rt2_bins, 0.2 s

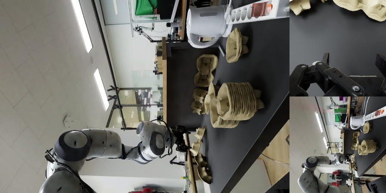R 531 293 147, 18 60 -78, 95 -30 -1, 81. Camera -30 -588 298, 73 68 11, 7 9 -99

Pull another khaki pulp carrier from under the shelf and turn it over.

0 135 147 122 159 134 118 18
